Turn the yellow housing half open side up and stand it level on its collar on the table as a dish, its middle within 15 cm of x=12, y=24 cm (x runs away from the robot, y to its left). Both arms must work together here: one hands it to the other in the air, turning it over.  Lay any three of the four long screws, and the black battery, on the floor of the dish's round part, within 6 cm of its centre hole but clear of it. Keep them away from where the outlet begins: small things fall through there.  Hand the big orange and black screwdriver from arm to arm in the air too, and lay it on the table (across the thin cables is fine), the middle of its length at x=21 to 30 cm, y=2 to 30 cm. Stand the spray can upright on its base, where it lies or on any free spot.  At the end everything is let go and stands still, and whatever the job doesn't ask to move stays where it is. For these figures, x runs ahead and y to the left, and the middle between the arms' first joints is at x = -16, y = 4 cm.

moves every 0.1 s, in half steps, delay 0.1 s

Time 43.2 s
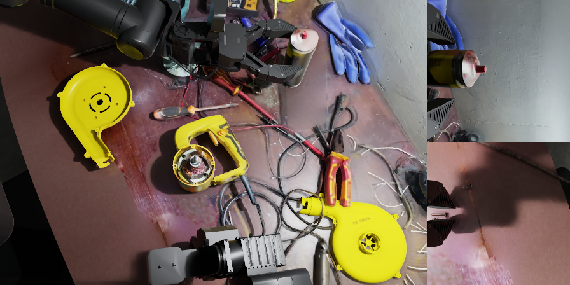C572 R493694251470595496487500599016e488612177 L551669352600510500500500400079e409638374

R495512502e507492504
R501510498
R503510499
R500510500
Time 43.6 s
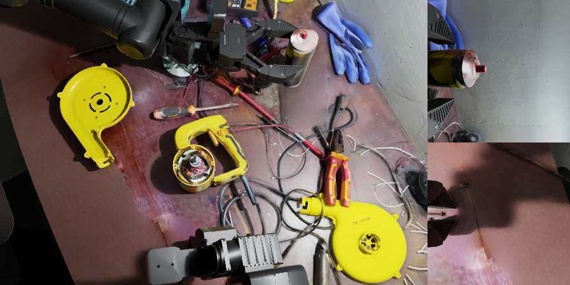C572 R492696251470595496487500599016e489611177 L551669352600510500500500400079e409638374

R499510502
R500500500
R500500500
hold
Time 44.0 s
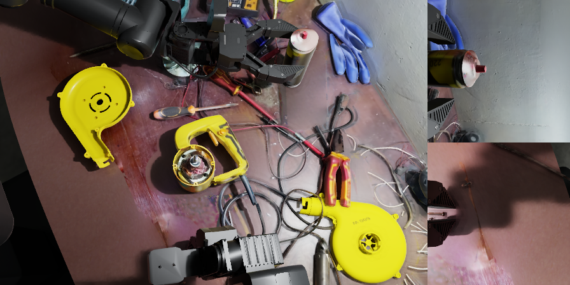C572 R493697251470595496486500599016e489612177 L551669352600510500500500400079e409638374

hold
R498502499500500500484
R498502499500500500484
R500500500500500500490
hold
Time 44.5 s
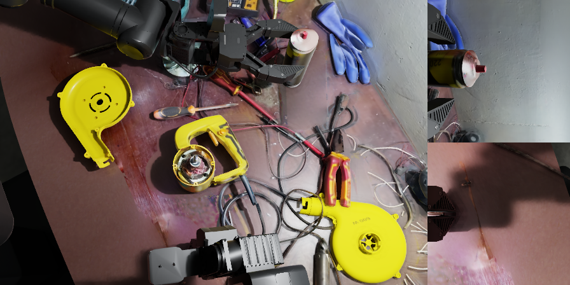C572 R493697251470595496487500599005e489611177 L551669352600510500500500400079e409638374

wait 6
R492486503 L482492500
R485470508499502502496 L464484500
R461454532503514506496 L437480508506506510500
R443446554505524512496 L421476509511512517500
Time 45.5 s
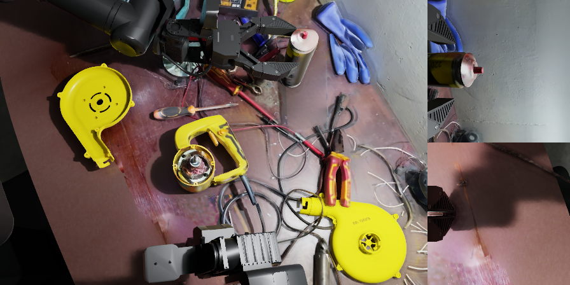C572 R490694253468595497490500599005e489611177 L546667352599511499499501400079e404636378

R423452575507532517496 L425470524522520527500
R412462592508540520496 L434474522529528535500
R409470602507540522496 L441474532533530537500e457412557
R412472605508538520496 L442476533533530540500e470420541
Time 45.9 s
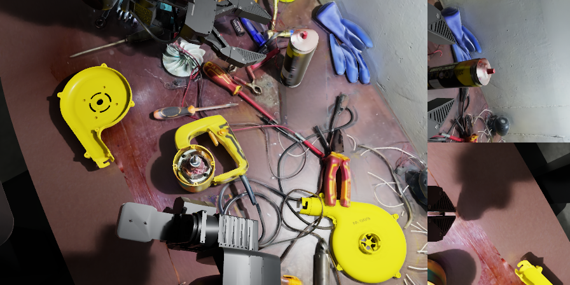C572 R476685268458590510517497598005e488612177 L531665357593535487481515403079e392621393

R421478614507532517496 L447480538535528541494
R426482617508524515496 L454478541534528538494
R432484627509522514496 L469500543533530540486
R438486628507522513496e482594601 L482522547534530543489
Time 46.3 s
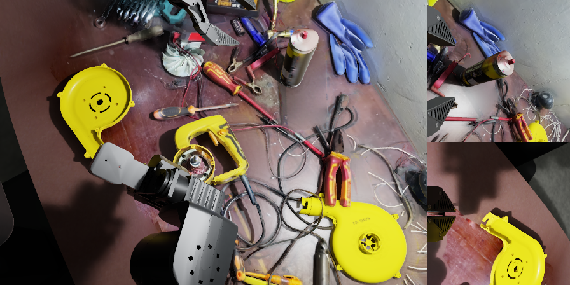C572 R462683291452584524540497592005e487626187 L519665364574565480454527415074e392607398

R437486630507520513496e476588611 L494534551534528543483
R436486629507522513496 L499542554535528541488
R438488628505522512496 L499548554534528543483e590474470
R439486626505520512496 L497550555536528543488e593478460
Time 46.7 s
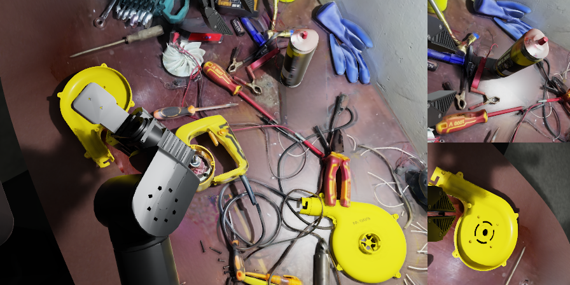C572 R450681316450579535556498583005e482642208 L517673373546588485428527436057e407598396

R441498623505518512496 L498546551533526542487
R442510616504516509496 L498544551532524539492
R454528589502510505496 L499532545524516528495
R462538564 L499522533517510520500
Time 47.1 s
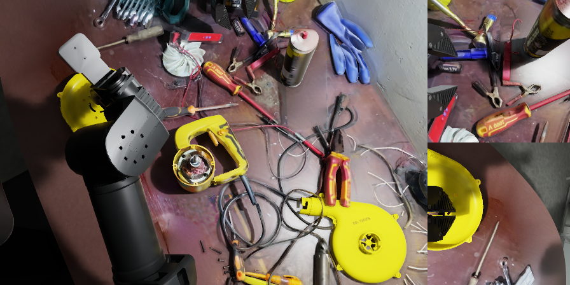C572 R439682340450575544566500575005e475649228 L516682381517599500411515457043e424595387

R483534534 L500508522509504509500
R489522512 L501502507
R498508504 L500498504
L500498504
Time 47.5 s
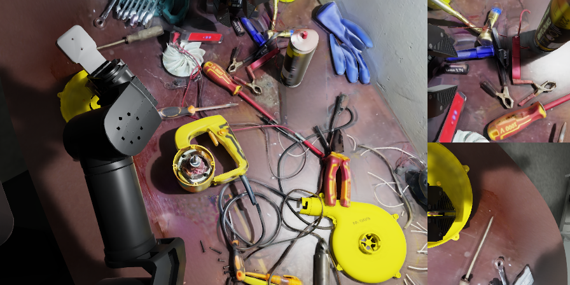C572 R436688346450575544567500575005e471651234 L516684384511599504409512461042e429595383

R498498504500500500514 L500498504
R498498504500502500507 L500498504
R499498502500500500505
Re510496498
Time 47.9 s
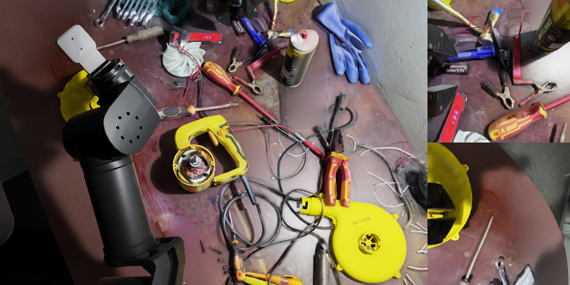C572 R436688346451575544567500574012e471651234 L516684384511599505409512461042e429595383

Re510496498
R504500500
hold
hold
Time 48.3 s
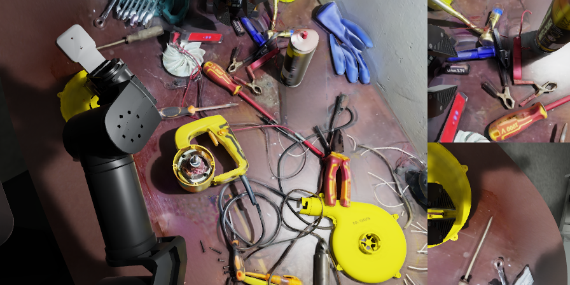C572 R436688346450575544567500575012e471650234 L516684384511599505409512461042e429595383

hold
R503484495 L504506497500496500490
R506468489 L506512497500494500490
R517456464 L514524489500488500485
R531452440499498497500 L519532485500482500490
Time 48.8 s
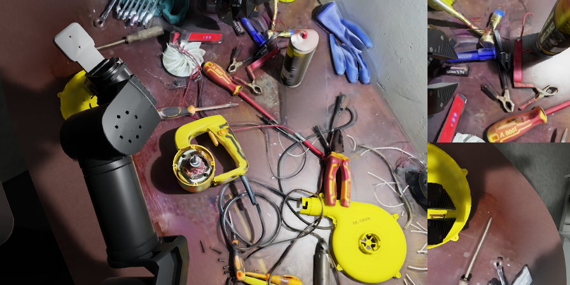C572 R436684344450575544567501575012e473650232 L517685384511599506411513457033e431596381

R547474409497496494500 L516536486500484500494
R554490391496494491500 L512538490500488500500
R561506378494494490500 L506536497500494500500
R556506378494494490500 L504534497
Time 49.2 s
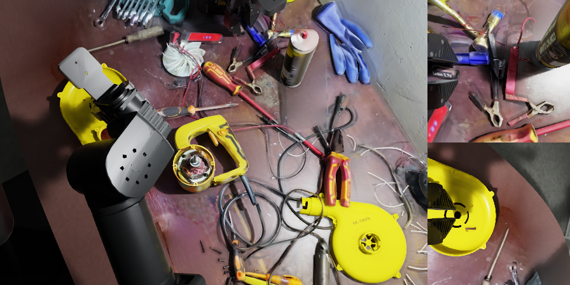C572 R446680325452578540564499577012e480645217 L520692383511599507415513449026e435600376

R557508376493494492500 L503524499
R557508376493494492500 L502518496
R560508376494496490500 L502510496
R556508374493494492500 L500506496
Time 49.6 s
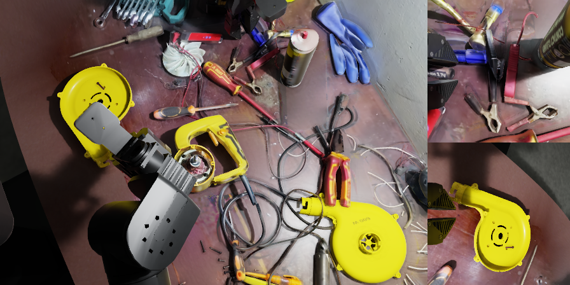C572 R457681301456582535560498580012e483634193 L521696383511599507415513448026e436602375

R565510378492494489500 L499504497500500500474
R573512385490494488500 L499504497500500500474
R587516397488492485500 L500502496499500502482
R604520408487490482500 L500502496499500502483
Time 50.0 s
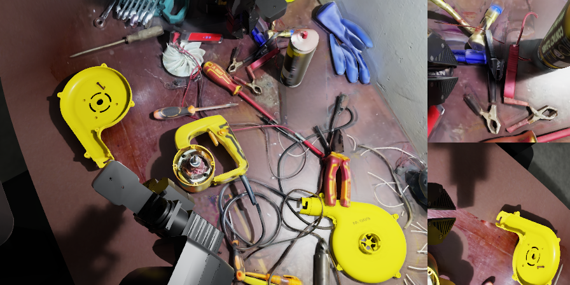C572 R470682278460587528555498584012e483615174 L521696383511599507416513448018e436603374

R610518417487490482500 L499504497500500500483
R611520420484490483500
R599526434489492486500e500484496
R588530447494494490500
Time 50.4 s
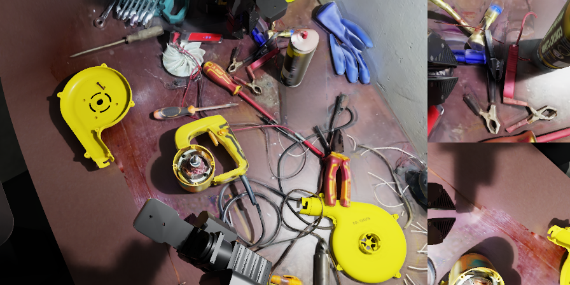C572 R491686262469594518548499588012e484602169 L521696383511599507416513448018e436603374

R556530461496498495500
R532524481
R512512495
R504506497
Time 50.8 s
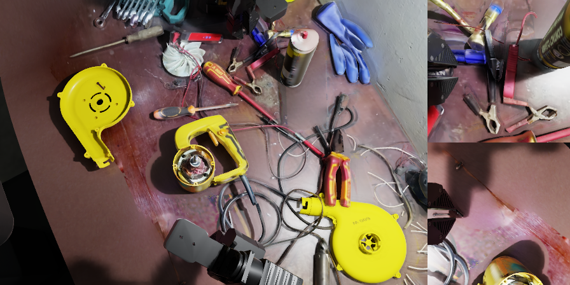C572 R501691255473595515546499589012e484603169 L521696383511599507416513448018e436603374

hold
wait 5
L499480497
L498460499
L484428496500508500490
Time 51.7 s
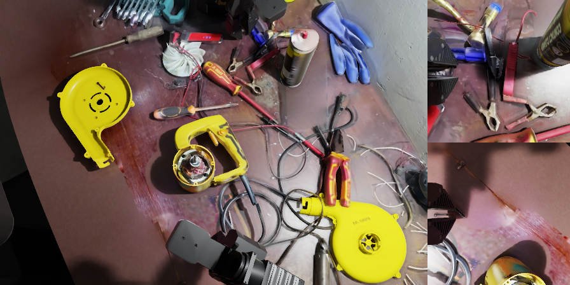C572 R502691255472595515546500589012e484603169 L520695382510599507415512448018e435601376

L468408492500512500490
L431420478500526500490
L401442465499538497490
L373462459500544500490e382482576
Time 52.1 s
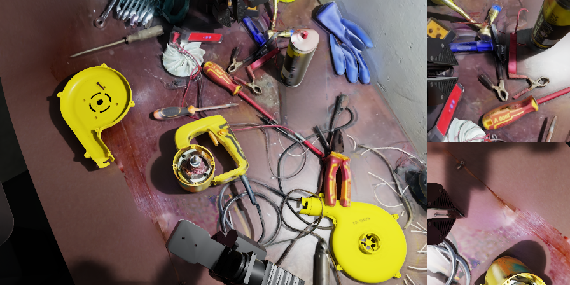C572 R502691255472595515546500589012e484603169 L510680379511599505409512459018e424592387

L369466453500546500490e380492562
L370474437497546501490
L372480438498544499490
L377492429500542500490
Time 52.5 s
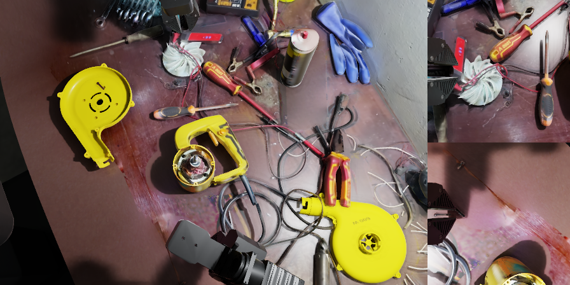C572 R502691255472595515546500589012e484603169 L483675370512599501401512489018e401590399

L379504421500538500490
L381512412499538502490e428526508
L380514413499536502490e433532504
L381516409497534501490
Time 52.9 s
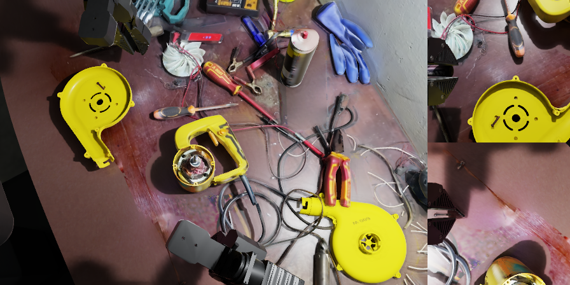C572 R502691255472595515546500589012e484603169 L459676355513599499402513516018e385591402

L380516411499534502490
L385528418498530504490
L393540424498526504490
L421550448498516504490e479542493
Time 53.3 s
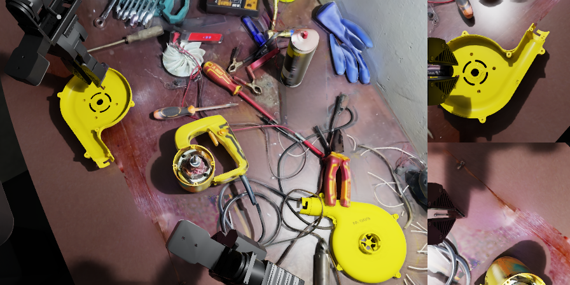C572 R502691255472595515546500589012e484603169 L437680339513599496408513538018e376596401

L444554464497508505490e486544493
L472540485
L488526496
L501512503
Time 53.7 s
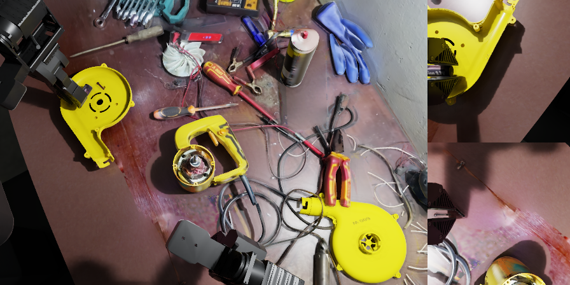C572 R502691255472595515546500589012e484603169 L428688332510599494411512543018e373602400

L503504504
L503502504501498498514
L503502504501498498510
L499502502502500501508
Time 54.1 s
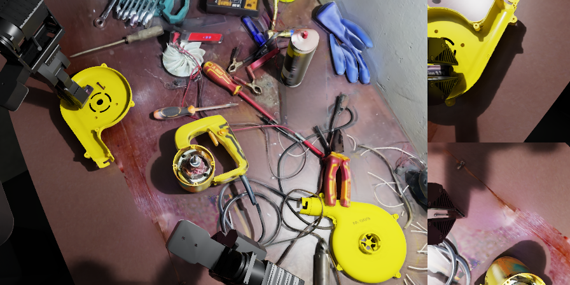C572 R502691255472595515546500589012e484603169 L428689333511599494410512543021e373602400

hold
hold
hold
hold
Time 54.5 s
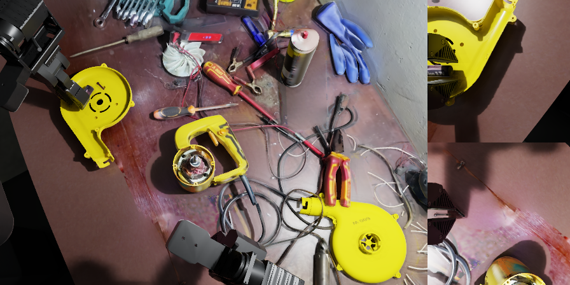C572 R502691255472595515546500589012e484603169 L428690332510599495410512543026e373602400

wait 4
R500504500 L502482501
R500506500 L502464501
R499514502 L503442515498496499516
R501520503 L501428532495492502516
R499522502497498501500 L502440571494484503527
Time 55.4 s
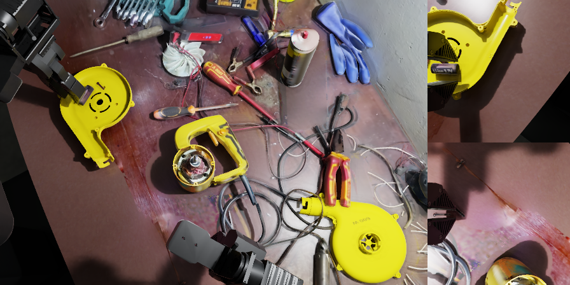C572 R501693255472595515546500589012e484605169 L426682334508599493409510541033e368599400

R502520501 L505456599495478504520
R503514504 L503470621494472508528
R502510501 L501476624491472509520
R502504501 L498480625493472510521
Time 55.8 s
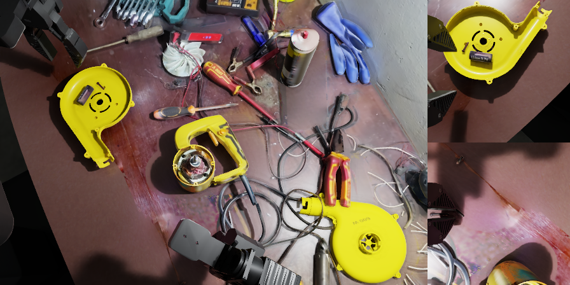C572 R501697256472595514545501589012e483609171 L425674353502599488404506527063e351593396

L497480618494472508513
R500502500500500500488 L500484588495480506507
R501502498500500500488 L500490561497486505500
R501502498498500499493 L501494528499494502500
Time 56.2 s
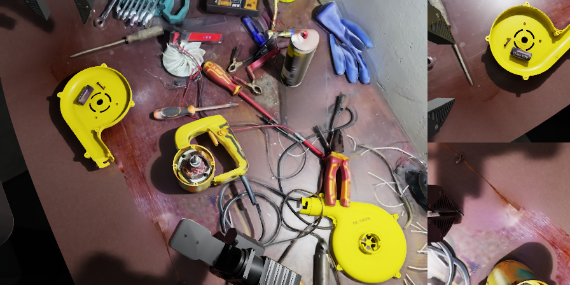C572 R502697256472595514545500589004e483609171 L424671373498599483401500510079e344592393

L502498510
hold
hold
hold
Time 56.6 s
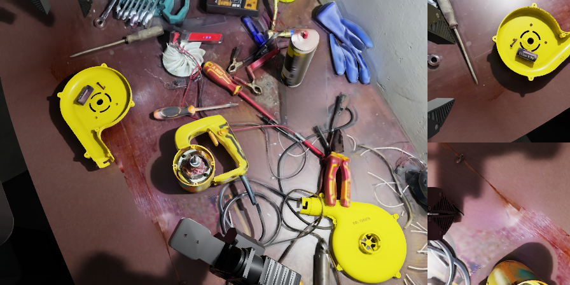C572 R502697256472595513545501589002e483609171 L424671375498598483400499509079e345592393

R490486502
R480470508502502501499
R450452528506504505499
R425446545507506508499
R394454565511508514499
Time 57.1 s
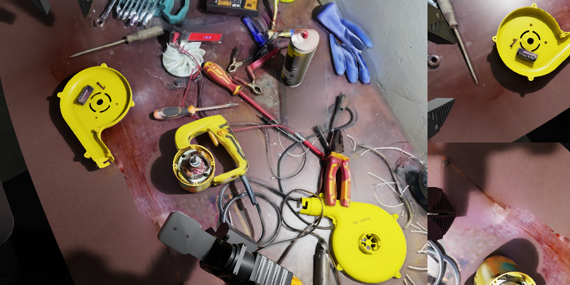C572 R495691260470594516548500588002e483607170 L424671375498598483400500509079e344592393

R381464578514512516499
R380470589514512516499
R385472596513510518499
R408478617514508516499e479626575
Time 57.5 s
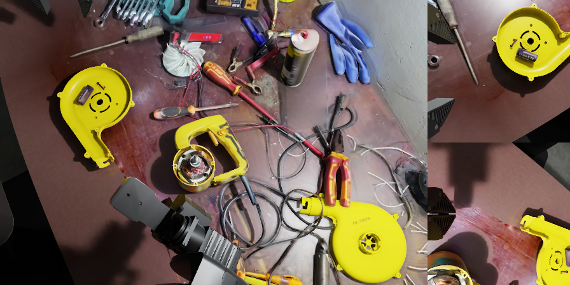C572 R473684275462589526556500583002e481615173 L424670375498598483400500509079e344592393

R428482631513508514499e485628603
R437484643513508514499
R445486645511506513499
R450488645510506512499
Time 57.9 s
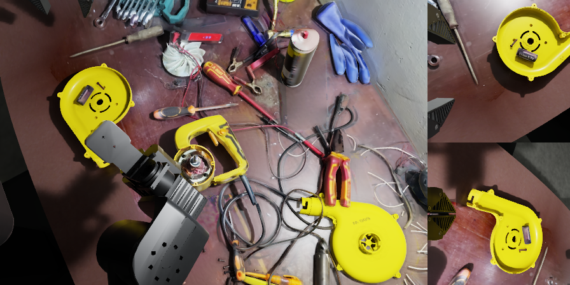C572 R460682300456582536562499578002e479637192 L424670375498598483400500509079e344592393

R450488645510506512499
R450498641509506509499
R450508636507508508499
R455526605503504506499
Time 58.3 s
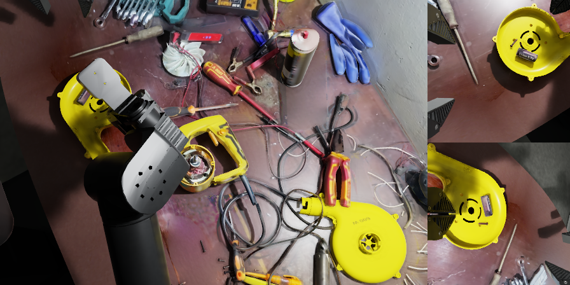C572 R450681329452576543566500575002e476648217 L424670375498598483400500509079e344592393

R464540578503502504499
R483536541
R490522515
R498510504
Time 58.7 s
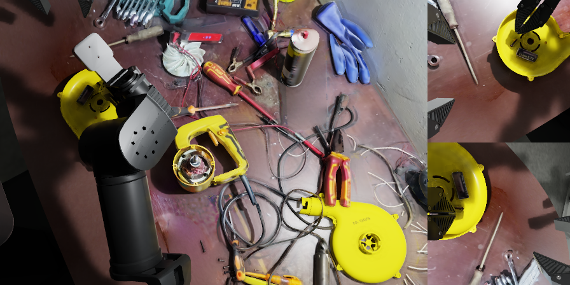C572 R444687342451575545567500574002e472651229 L424670375498598483400500509079e344592393

R499504502
R499500502500500500514
R499500502500500500510
R500500500500500500508
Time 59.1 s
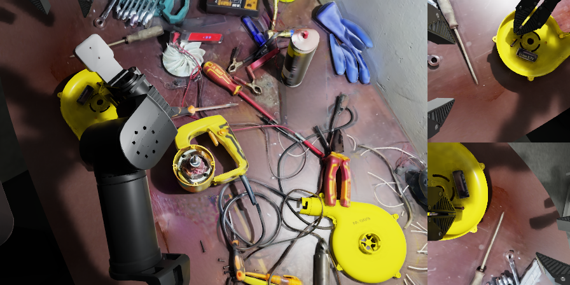C572 R443688342451575545567500574006e471651229 L424670375498598483400500509079e344592393

hold
hold
hold
R505484496
R506468489
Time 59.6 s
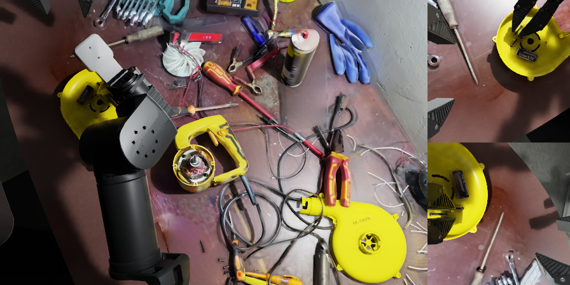C572 R443688342451575545567500574011e472651229 L424670375498598483400500509079e344592393

R519454463501504498500
R529452436499506497500
R540472401496510495500
R545492383496512495500
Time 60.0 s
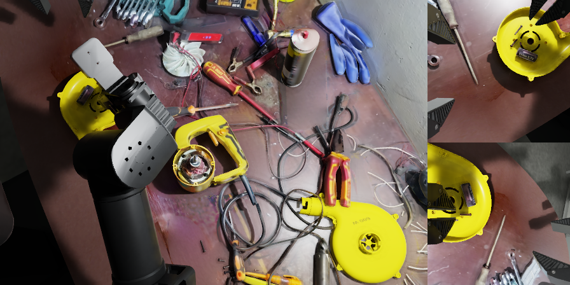C572 R448680333453576546570500572011e474649221 L424670375498598483400500509079e344592393

R547506369493512496500
R546508368493512496500
R546506368493514496500
R546508368493514496500
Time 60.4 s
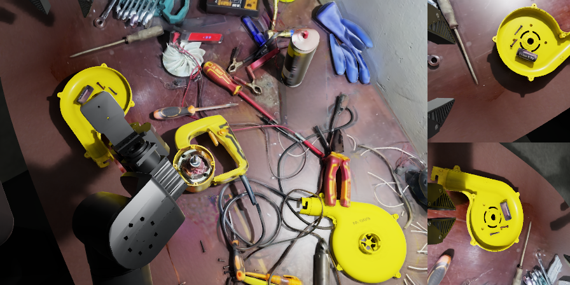C572 R457681308459579546576501565011e472643197 L424670375498598483400500509079e344592393

R550508368491514495500
R554510370489516494500
R568512382488520494500
R579516390488522494500
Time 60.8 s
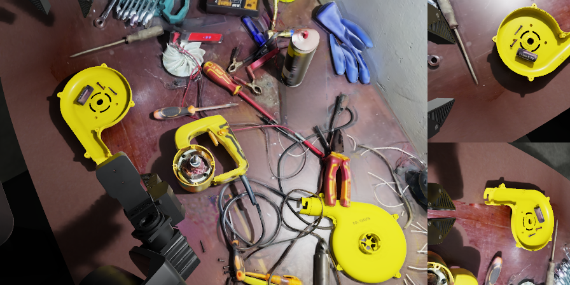C572 R468682283467583546582501557011e464630172 L424670375498598483400500509079e344592393

R595520403487526491505
R603524409484530492505
R594528427488524494500
R583534439491518495500
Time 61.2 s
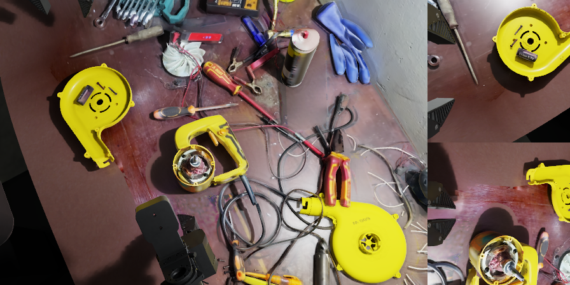C572 R487685265480588543591500542015e457622163 L424670375498598483400500509079e344592393

R554532460495508497500
R533524476
R512512490
R505504496
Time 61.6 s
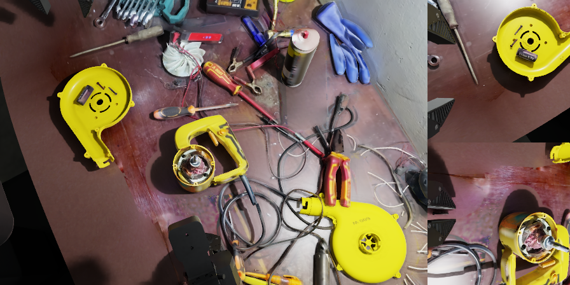C572 R497691258484590541593500537016e456621162 L424670375498598483400500509079e344592393

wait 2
R498504499
R498508499
R498514499
R497520501
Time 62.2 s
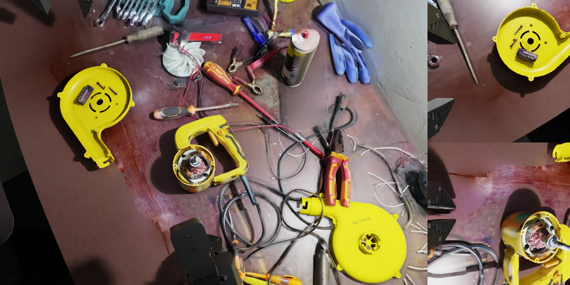C572 R497692258484590541593500537016e456621162 L424670375498598483400500509079e344592393

R497522501499502502500
R496522503
R499516502
R499510502
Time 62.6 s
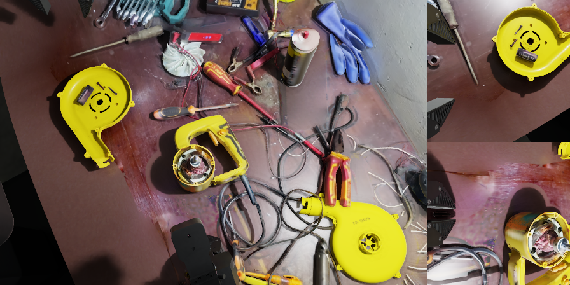C572 R497696258484590541593501536016e456622163 L424670375498598483400500509079e344592393

R501504503
hold
R500502500500500500484
R500502500500500500484
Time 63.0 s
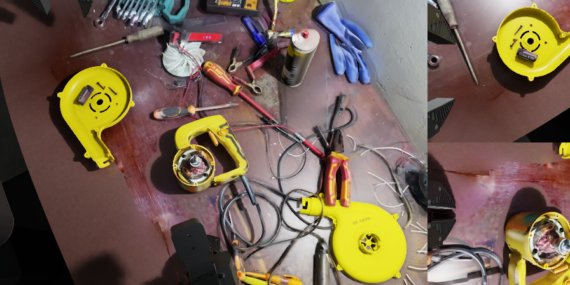C572 R497697258484590541593501536013e456622163 L424670375498598483400500509079e344592393

R500502500500502500490
hold
hold
hold
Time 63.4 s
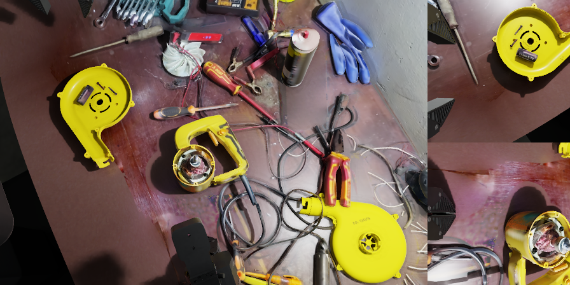C572 R497697258484590541593500536002e455622163 L424670375498598483400500509079e344592393

hold
R492486503
R484470505500498500499
R456452524504490502499
R434446540507484504499
R408452560511478506499
